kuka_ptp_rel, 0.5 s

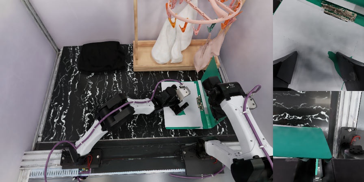R joints 5 62 60 -92 38 94, 137 -368 187, 1 -62 -79, -100 -4 2, 6. L joints -61 137 89 20 6 3, 288 -242 21, 34 -81 -47, -92 -38 0, 91. Camera -104 20 899, 48 -1 -88, -4 -100 -1

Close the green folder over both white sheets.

R: PTP_REL {A1 1.80, A2 0.11, A3 -0.24, A4 -0.47, A5 0.30, A6 2.18}
R: GRIP(0.0)
L: PTP_REL {A1 0.05, A2 -0.01, A3 -0.11, A4 0.10, A5 0.04, A6 0.02}
L: GRIP(91.2)
